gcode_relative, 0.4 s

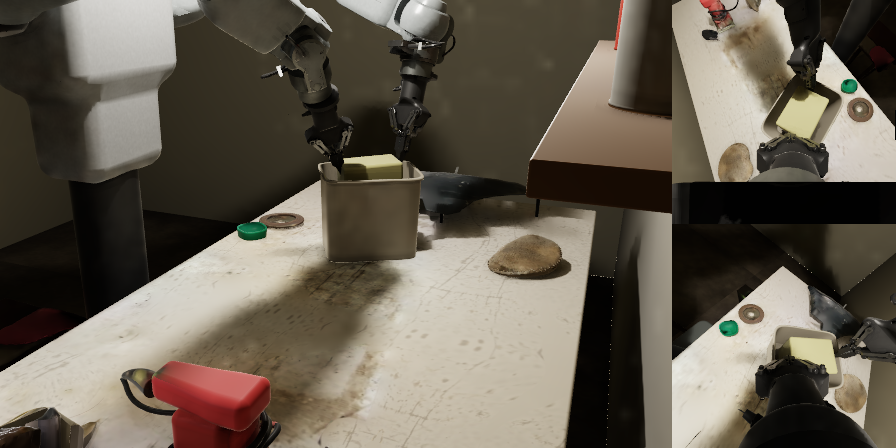R 388 226 173, 2 49 -87, 81 51 30, 0. L 491 296 184, -8 -28 -96, -88 46 -7, 0. Camera 872 -959 505, -36 87 -33, 92 38 0

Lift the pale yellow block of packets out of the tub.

T1 G91 G1 X-0.1 Y-0.3 Z50.6 A-0.2 B0.2 C-0.2 S0.0
T2 G91 G1 X-0.6 Y0.6 Z50.6
